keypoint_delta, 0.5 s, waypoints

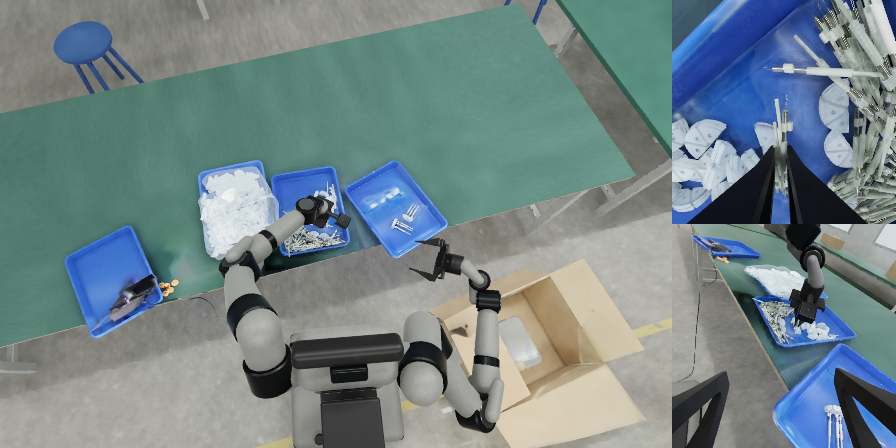R 228 1090 358, -91 25 32, 23 -32 92, 80. L -68 1254 542, 2 100 1, -43 2 -90, 9. Camera 1284, -1 92 39, 100 1 0

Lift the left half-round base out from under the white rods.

R462543553494453480479489465 L503495503494500488504500508
